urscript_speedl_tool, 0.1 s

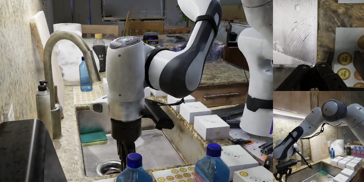R -23 444 649, 1 100 1, 26 1 -96, 27. Camera 459, 0 32 95, 100 0 0

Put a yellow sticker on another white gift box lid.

speedl(in_tool([-0.002, -0.005, -0.001, 0.00, 0.00, 0.00]), a=5)
rq_move(227)
